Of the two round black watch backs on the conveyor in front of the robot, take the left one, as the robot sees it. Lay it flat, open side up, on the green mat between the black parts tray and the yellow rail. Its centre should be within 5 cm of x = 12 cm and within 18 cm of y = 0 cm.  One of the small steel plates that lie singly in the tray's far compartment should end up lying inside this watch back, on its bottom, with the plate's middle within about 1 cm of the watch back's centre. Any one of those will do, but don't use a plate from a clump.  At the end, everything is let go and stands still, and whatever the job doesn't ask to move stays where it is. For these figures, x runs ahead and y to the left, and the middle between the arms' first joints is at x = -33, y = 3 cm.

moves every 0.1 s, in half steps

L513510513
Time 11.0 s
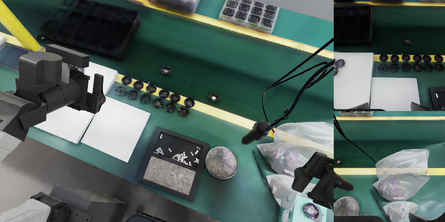C566 R594635262527566570593500464073 L450635319526568568593499464073

L526520526500502500500
L543534545500504500500
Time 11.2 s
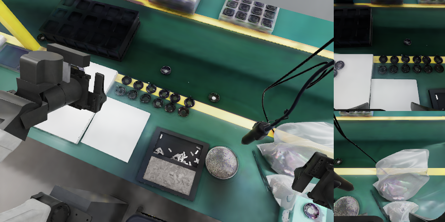C566 R594635262527566570593500464073 L452636321527568568593499463073

L557548558
L555548557500504500500
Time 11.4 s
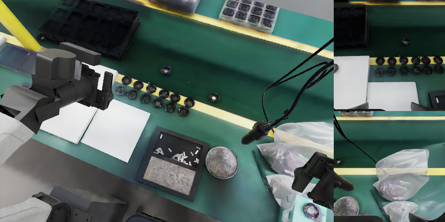C566 R594635262527566570593500464073 L456640324528569566592500461073

L554542561
L556536564506502498500
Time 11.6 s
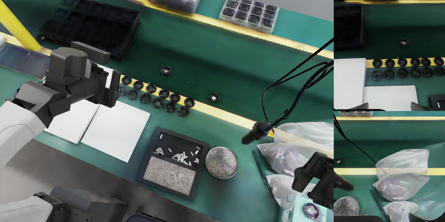C566 R594635262527566570593500464073 L460643328529569566592500460073

L564538570506502498500
L549530551
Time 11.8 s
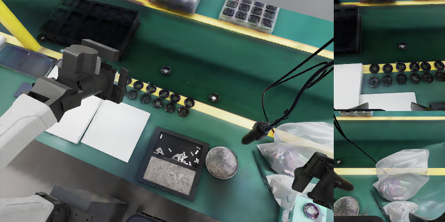C566 R594635262527566570593500464073 L464646333530568566591500458073

L547532551502502498500
L549534553502502498500
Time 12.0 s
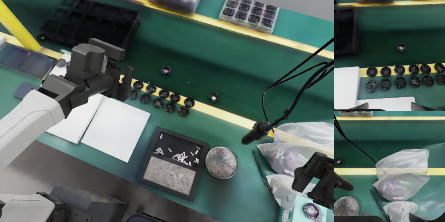C566 R594635262527566570593500464073 L467648336531568566591500458073

L560544566504504498500
L547542547
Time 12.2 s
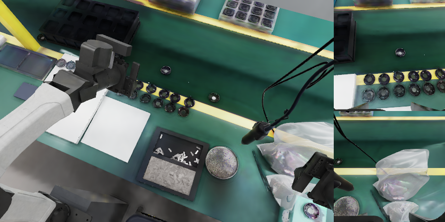C566 R594635262527566570593500464073 L471651341532567567590500456073

L547546543
L549544547500504500500
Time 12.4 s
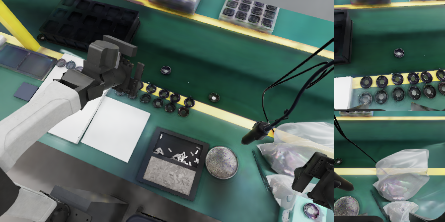C566 R594635262527566570593500464073 L474654343533567566590500455073

L560546562502506500500
L547542545
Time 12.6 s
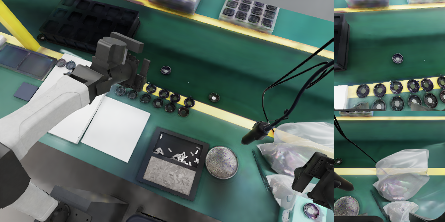C566 R594635262527566570593500464073 L478656349534566567589500455073

L546550541
L549552543500506502500
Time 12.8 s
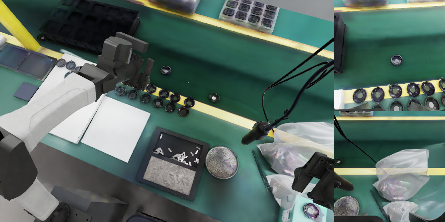C566 R594635262527566570593500464073 L480658351534566566589500454073

L561558558502506500500
L548552541500506502500
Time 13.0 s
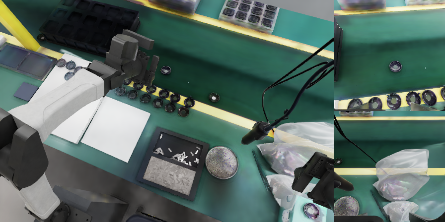C566 R594635262527566570593500464073 L485661356535565567588500453073

L544558539498506502500
L546556541498508502500
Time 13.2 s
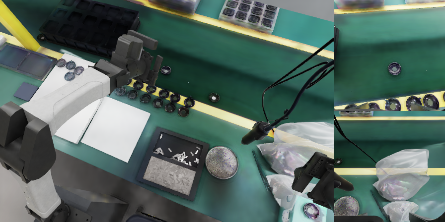C566 R594635262527566570593500464073 L487664359536565567588500453073

L551558549500508502500
L540554530498508504500
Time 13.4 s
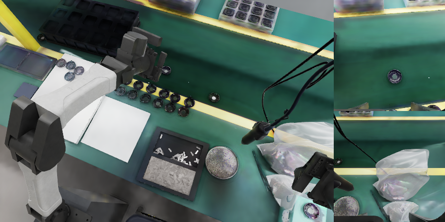C566 R594635262527566570593500464073 L490666364536564567588500452073

L535556520496508504500
L531552516496508504500
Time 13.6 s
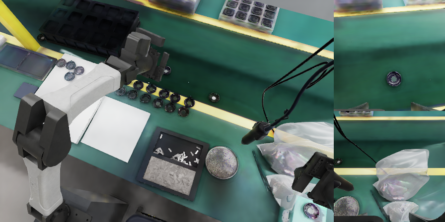C566 R594635262527566570593500464073 L492668366537564567588501452073

L531550520498508504500
L525550512496506504500
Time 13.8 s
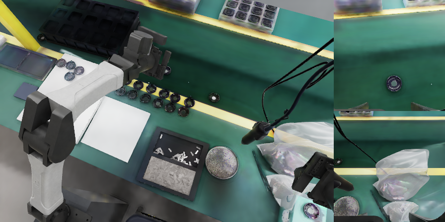C566 R594635262527566570593500464073 L493669368537564568587501451073

L524550507496506504500
L524548505494506504500
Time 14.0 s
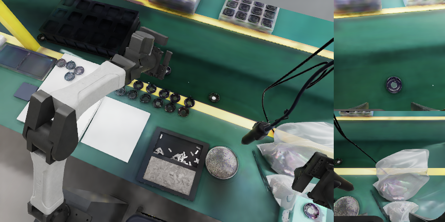C566 R594635262527566570593500464073 L494670369537564567587501451073

L524546505496506504500
L522546503496506504500
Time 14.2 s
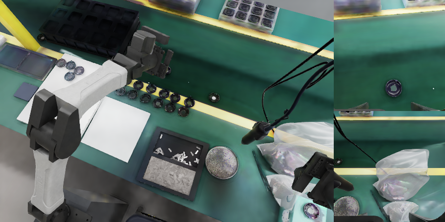C566 R594635262527566570593500464073 L495671371537563568587501451073

L518550501494506506500
L518550503494506506500
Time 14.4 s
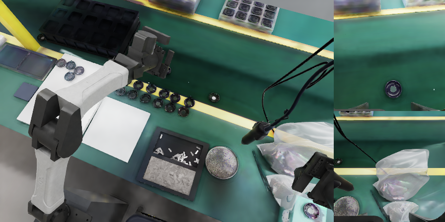C566 R594635262527566570593500464073 L496672372537563568587501451073

L518548503494506504500
L512546495494506506500
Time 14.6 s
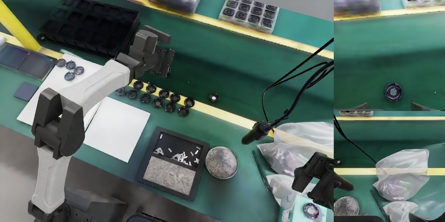C566 R594635262527566570593500464073 L497672373538563568587501451073

L511546491492506506500
L511544489492506506500
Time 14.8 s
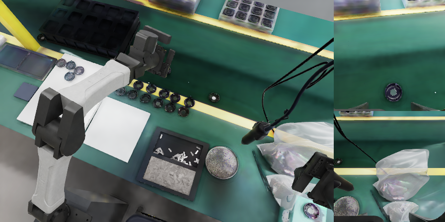C566 R594635262527566570593500464073 L497672373538563568587501451073

L509544489492506506500
L509544489492504506500
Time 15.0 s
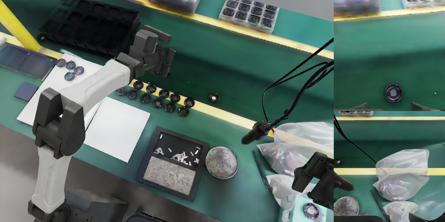C566 R594635262527566570593500464073 L497672373538563568587501451073

L509544487492506506500
L507540486492504506500
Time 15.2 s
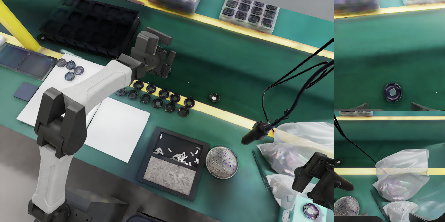C566 R594635262527566570593500464073 L497675373538564567587501450073

L505528488494504504500
L500512492
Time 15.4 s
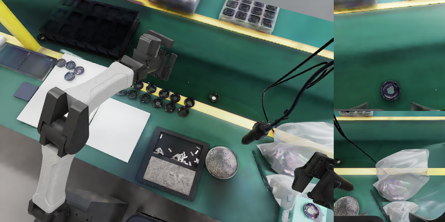C566 R594635262527566570593500464073 L498677372538565566586501449073

L498502496
L496502498
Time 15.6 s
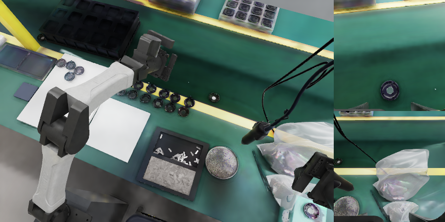C566 R594635262527566570593500464073 L498677372538565565586501449073

L496502498
L496502498
L496502498
L496500498
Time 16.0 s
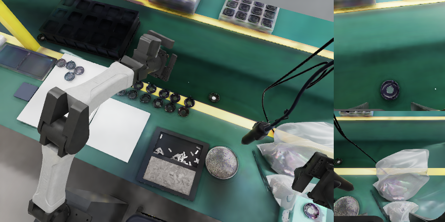C566 R594635262527566570593500464073 L498678372538566565586501449073

hold
hold
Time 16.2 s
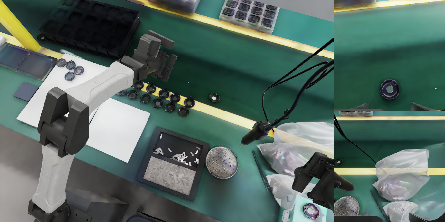C566 R594635262527566570593500464073 L498678371538566565586501449073

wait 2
L504508508
L507518514
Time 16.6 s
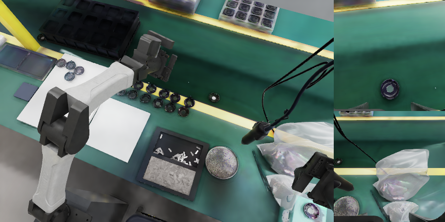C566 R594635262527566570593500464073 L498678372538566565586501449073

L513528523
L515536525
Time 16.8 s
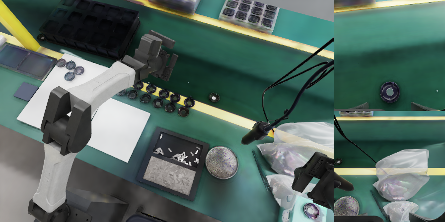C566 R594635262527566570593500464073 L499680373538566565586501449073

L513536521
L513528519500500500494
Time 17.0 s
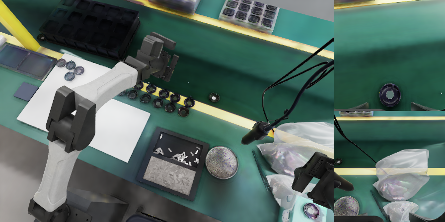C566 R594635262527566570593500464073 L500683374537567564586501449072

L513518519502500498494
L513512521
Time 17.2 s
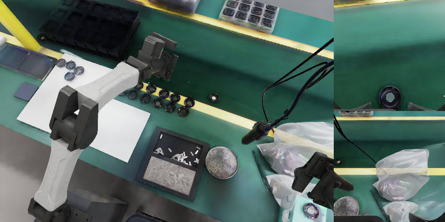C566 R594635262527566570593500464073 L501684376538567564586501449065

L509508515
L509510515
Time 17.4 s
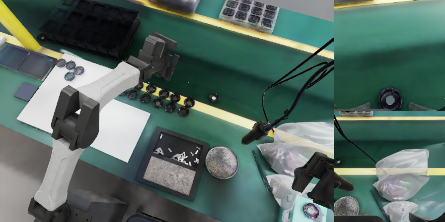C566 R594635262527566570593500464073 L501685376538566565586501449067

L509514515
L507514512
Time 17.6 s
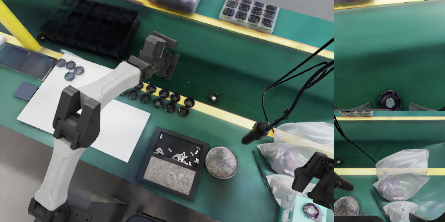C566 R594635262527566570593500464073 L502685377538566565586501449067

L505516510
L506516508
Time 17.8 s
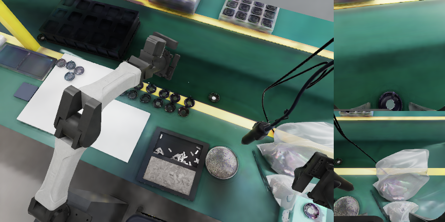C566 R594635262527566570593500464073 L502686378538566565586501449067

L506512508
L504510504
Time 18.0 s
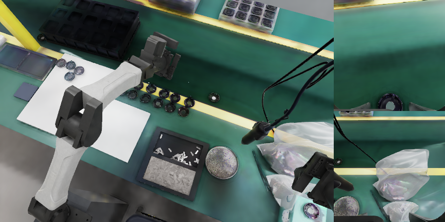C566 R594635262527566570593500464073 L502686378538566565586501449067

L502508502
L502508502
L502508502
L502508502
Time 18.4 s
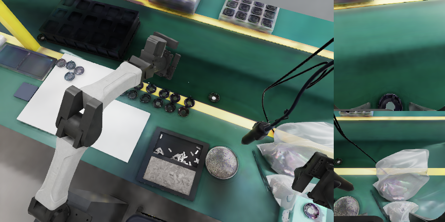C566 R594635262527566570593500464073 L503686379538566565586501449067

L502506502
L500506500
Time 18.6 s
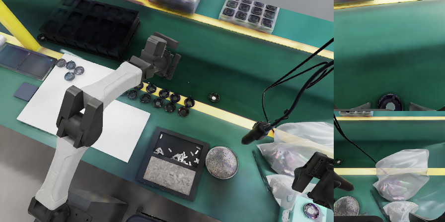C566 R594635262527566570593500464073 L503687379538566565586501449067

hold
hold
